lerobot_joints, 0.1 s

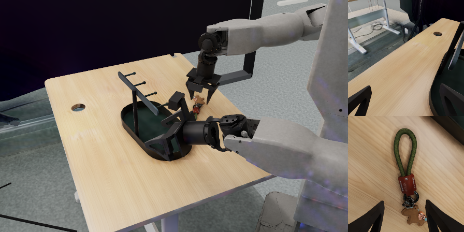R joints -21 -36 49 105 46 -46 81, 465 -103 54, 9 9 -99, 100 2 9, 54. L joints -30 4 2 -125 4 25 0, 454 242 159, 94 -1 -34, -1 -100 -1, 89. Camera 131 862 729, 33 -73 -59, -91 -41 0
{"right_j1.pos": -20.7, "right_j2.pos": -36.1, "right_j3.pos": 48.9, "right_j4.pos": 104.9, "right_j5.pos": 45.9, "right_j6.pos": -45.6, "right_j7.pos": 81.5, "right_grip.pos": 60, "left_j1.pos": -30.3, "left_j2.pos": 4.5, "left_j3.pos": 2.3, "left_j4.pos": -125.2, "left_j5.pos": 4.1, "left_j6.pos": 25.3, "left_j7.pos": -0.1, "left_grip.pos": 99}

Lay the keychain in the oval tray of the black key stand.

{"right_j1.pos": -23.7, "right_j2.pos": -34.5, "right_j3.pos": 50.9, "right_j4.pos": 102.1, "right_j5.pos": 49.1, "right_j6.pos": -41.8, "right_j7.pos": 86.6, "right_grip.pos": 60, "left_j1.pos": -30.3, "left_j2.pos": 4.5, "left_j3.pos": 2.3, "left_j4.pos": -125.2, "left_j5.pos": 4.1, "left_j6.pos": 25.3, "left_j7.pos": -0.1, "left_grip.pos": 99}
